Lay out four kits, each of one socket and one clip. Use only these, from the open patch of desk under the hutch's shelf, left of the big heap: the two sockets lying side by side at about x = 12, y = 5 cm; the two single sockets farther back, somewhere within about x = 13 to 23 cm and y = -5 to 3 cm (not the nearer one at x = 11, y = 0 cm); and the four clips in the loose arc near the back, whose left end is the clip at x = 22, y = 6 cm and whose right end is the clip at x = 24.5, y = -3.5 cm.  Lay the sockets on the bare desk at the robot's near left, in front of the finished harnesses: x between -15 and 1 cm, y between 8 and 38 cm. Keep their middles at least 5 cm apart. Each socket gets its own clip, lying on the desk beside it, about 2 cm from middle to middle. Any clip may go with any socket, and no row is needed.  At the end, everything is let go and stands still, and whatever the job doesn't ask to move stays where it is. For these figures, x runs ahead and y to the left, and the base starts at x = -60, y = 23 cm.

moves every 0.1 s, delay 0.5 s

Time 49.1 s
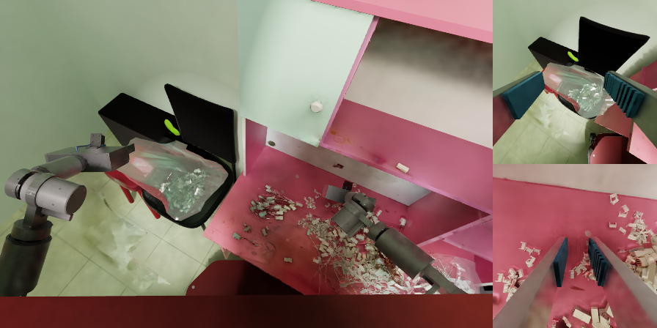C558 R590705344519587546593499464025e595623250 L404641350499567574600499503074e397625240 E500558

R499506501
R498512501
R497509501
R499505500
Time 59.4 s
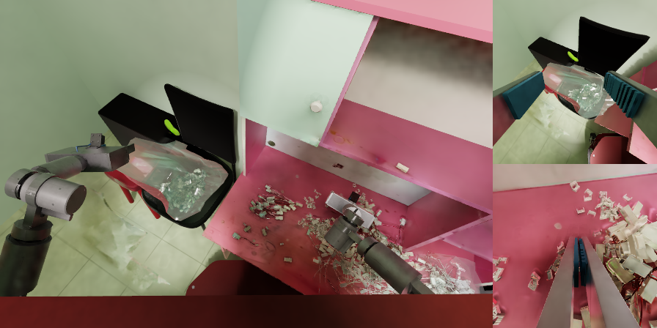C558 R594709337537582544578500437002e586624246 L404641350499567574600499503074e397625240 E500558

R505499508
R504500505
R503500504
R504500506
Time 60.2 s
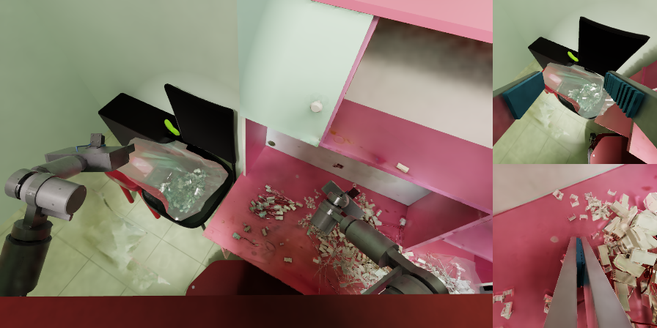C558 R596709339546582534560500420000e579620258 L404641350499567574600499503074e397625240 E500558

R504500504500492500500
R504501501500495500500
R502501501500490500500
R501501502500483500500
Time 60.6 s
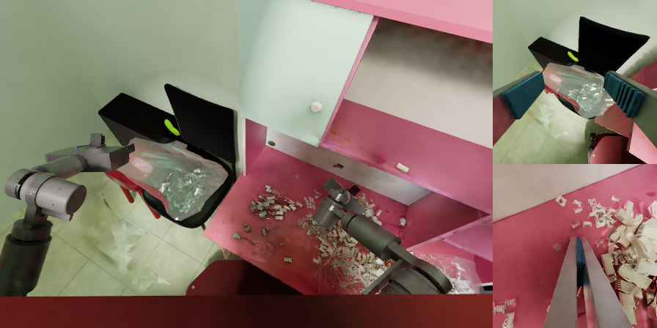C558 R597709342546582534560500420000e581619260 L404641350499567574600499503074e397625240 E500558

R505502500500489500500
R506501499500496500500
R505500500500497500500
R503501500
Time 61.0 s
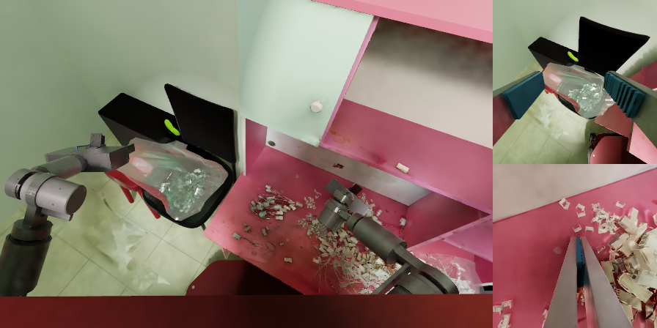C558 R598709343543582538567500426000e584620258 L404641350499567574600499503074e397625240 E500558

R501497500
R500492500
R500495500
R500499500499493500500
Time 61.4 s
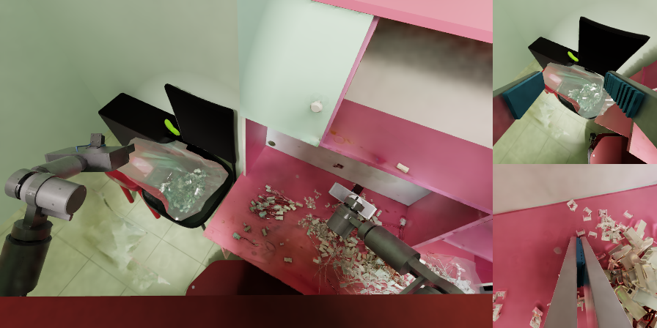C558 R600709344536582544577500437000e589622253 L404641350499567574600499503074e397625240 E500558

R499499500498486501500
R500500499498484501500
R501500499499484501500
R500500499499484501500
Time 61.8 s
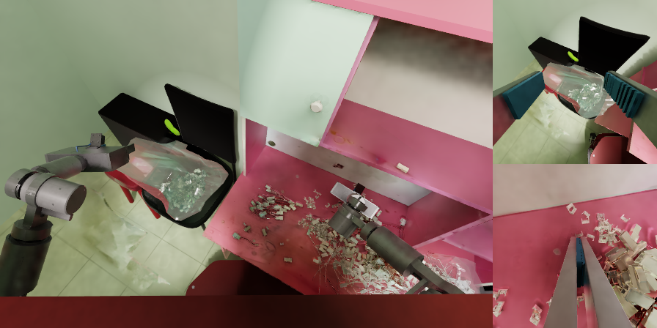C558 R600707344536582545578500437000e591623251 L404641350499567574600499503074e397625240 E500558

R500500499498484500500
R500499500498484500525
R499499500498484501525e525495498
R499500499498484501510
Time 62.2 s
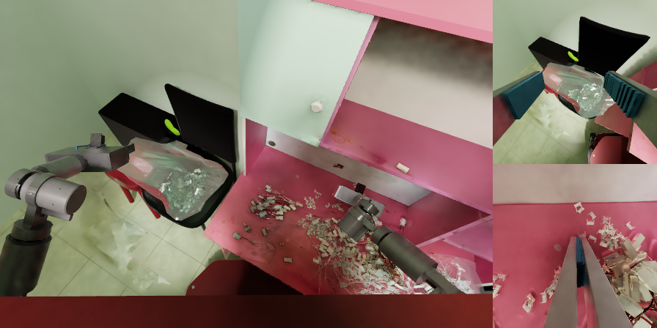C558 R600707344526583548589499454000e597623248 L404641350499567574600499503074e397625240 E500558

R500500499498484501500
R500499500498484501500
R500499500498484501500
R500499500499491501500
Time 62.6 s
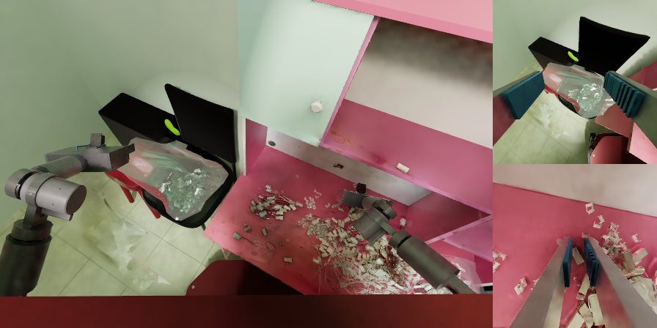C558 R599707343511585551598499480025e606622245 L404641350499567574600499503074e397625240 E500558

hold
hold
hold
R500501500501496500494
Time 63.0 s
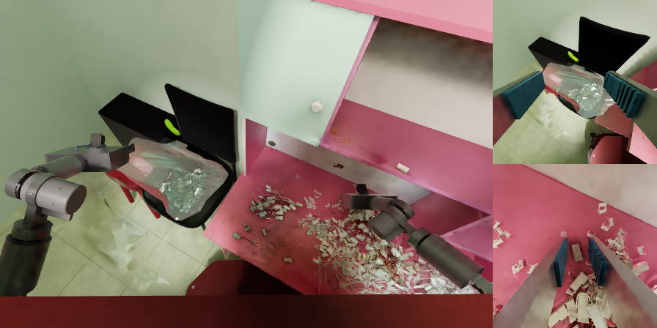C558 R598707343498587549600500505025e615620246 L404641350499567574600499503074e397625240 E500558

R499503499501493500494
R499503499500493500500
R498503499500493499500e515490508
R499503499500492500500e518488510
R501502499500492500500
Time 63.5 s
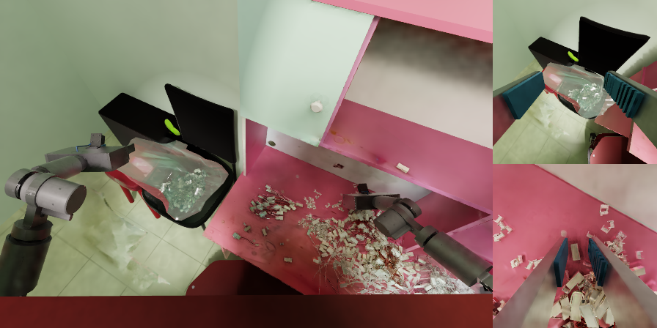C558 R598707343495587549600500510022e618618247 L404641350499567574600499503074e397625240 E500558

R501502501500497500500
R500504500
R500504500e507493507
R499503500e509492509
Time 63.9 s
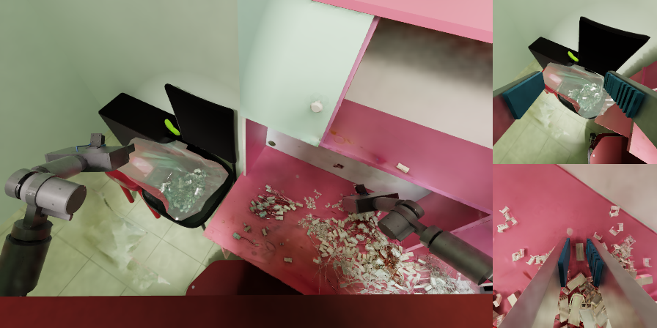C558 R597708342489587548598500522020e621616248 L404641350499567574600499503074e397625240 E500558

R502502501
R501502500
R501502500
R500502500
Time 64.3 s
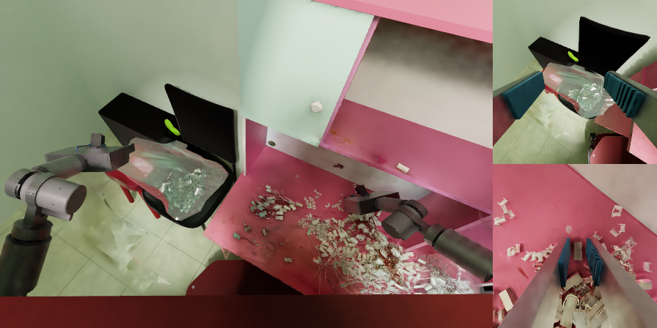C558 R597709342488587548597500524020e624614250 L404641350499567574600499503074e397625240 E500558

R500502500e504496505
R500502500e504495505
R500500500
R500500500
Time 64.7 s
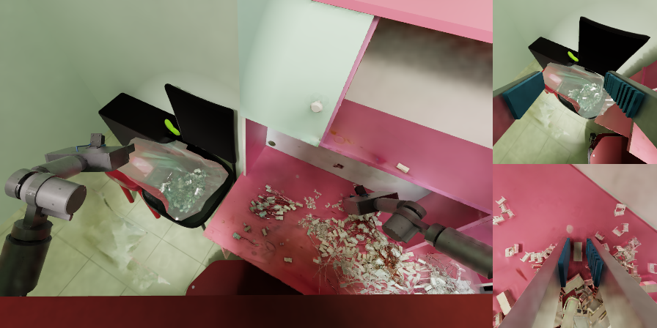C558 R598710342488587548597500524020e625612252 L404641350499567574600499503074e397625240 E500558

hold
R500500499
R500499499
hold
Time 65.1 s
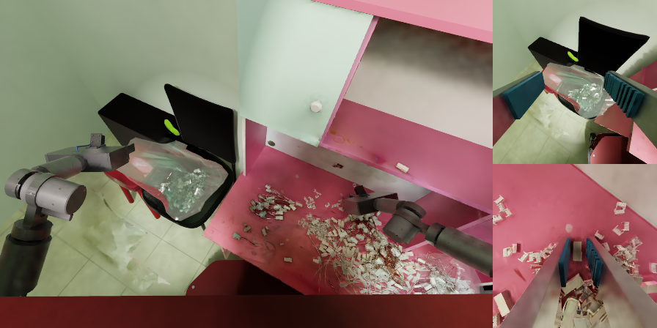C558 R597710342488587548597500524019e626611253 L404641350499567574600499503074e397625240 E500558

hold
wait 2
R500500500500500500487
R500500500500500500487
hold
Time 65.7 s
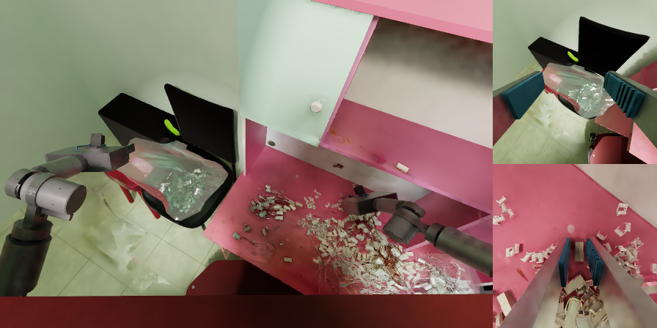C558 R597710342488587548597500524019e626611253 L404641350499567574600499503074e397625240 E500558

hold
hold
R498490499
R496480497
R482474488
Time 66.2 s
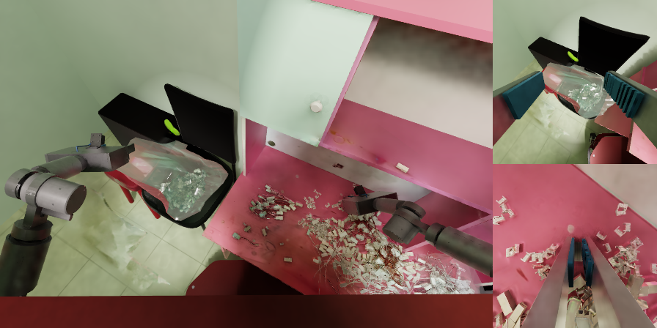C558 R597710342488587548597500524009e627611253 L404641350499567574600499503074e397625240 E500558

R467471478
R461471474
R462471475
R478483485
R495496496
hold
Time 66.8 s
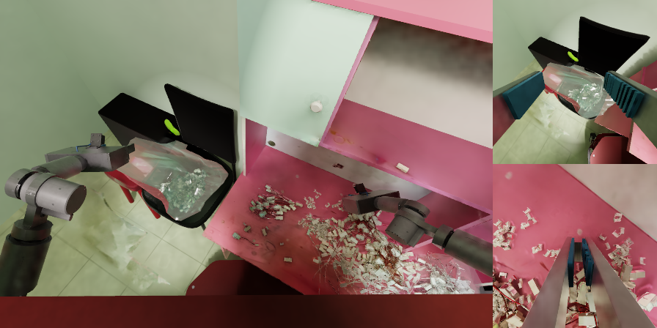C558 R591701339488587548597500524009e629610250 L404641350499567574600499503074e397625240 E500558

hold
hold
R488506494500498500500e493505497
R457519476499492499500e475518488
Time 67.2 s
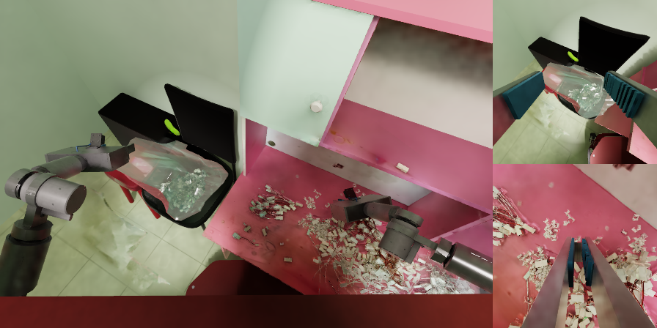C558 R579692331488587548597500524009e629612245 L404641350499567574600499503074e397625240 E500558

R422528454499486499500e454528475
R399527438499483501500e439530463
R395517434499483501500e434523457
R410504443500487502500e441513461
R442497464500493502500e462505473
